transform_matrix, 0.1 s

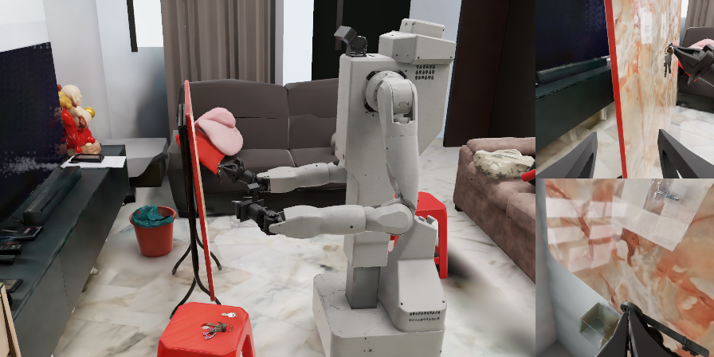R 625 -178 420, 84 23 49, 54 -21 -82, 2. L 563 169 392, 53 -85 5, -85 -53 0, 47. Base. Camera 603 1826 1092, -8 -94 -34, -100 9 0
right matrix: 0.081 0.536 0.840 0.625 -0.949 -0.215 0.229 -0.178 0.303 -0.816 0.492 0.420; gripper: 0.002
left matrix: -0.029 -0.850 0.526 0.563 0.039 -0.527 -0.849 0.169 0.999 -0.004 0.048 0.392; gripper: 0.047
base: 0.000 0.000 0.000

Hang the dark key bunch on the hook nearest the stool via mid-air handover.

right matrix: 0.069 0.509 0.858 0.630 -0.974 -0.153 0.168 -0.209 0.217 -0.847 0.485 0.431; gripper: 0.000
left matrix: -0.029 -0.850 0.527 0.563 0.038 -0.527 -0.849 0.169 0.999 -0.004 0.047 0.392; gripper: 0.048
